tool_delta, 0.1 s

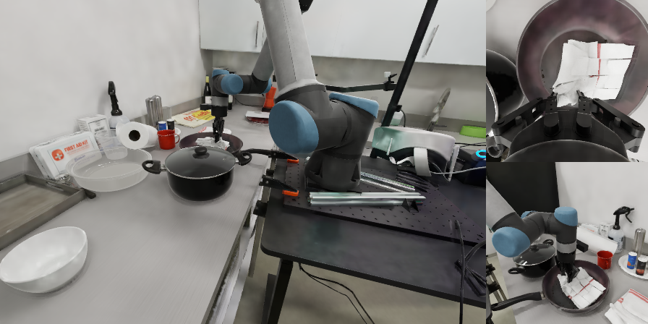R -98 355 916, -2 99 -13, 15 13 98, 36. Camera 444, 3 46 89, 100 -6 0

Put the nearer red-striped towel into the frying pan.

R500506499500500499464
